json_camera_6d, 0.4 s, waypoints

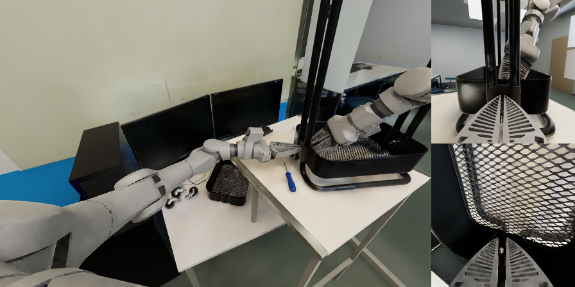R 370 22 686, -40 48 78, 5 86 -50, 13. L 321 20 689, 100 -3 0, 2 58 -81, 3. Base. Head 13 36. Camera 548, -9 -81 -58
{"right": {"position": [0.370, 0.022, 0.686], "rotation": [0.913, 0.162, 0.374, 0.054, 0.862, -0.505], "gripper": 0.013}, "left": {"position": [0.321, 0.020, 0.689], "rotation": [-0.020, -0.813, -0.581, 0.019, 0.581, -0.814], "gripper": 0.003}, "base": [0.000, 0.000, 0.000], "head": [0.222, 0.633]}

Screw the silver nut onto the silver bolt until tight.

{"right": {"position": [0.366, 0.020, 0.681], "rotation": [0.898, 0.026, 0.439, 0.076, 0.974, -0.214], "gripper": 0.012}, "left": {"position": [0.321, 0.020, 0.689], "rotation": [-0.020, -0.814, -0.580, 0.019, 0.580, -0.814], "gripper": 0.003}, "base": [0.000, 0.000, 0.000], "head": [0.224, 0.634]}
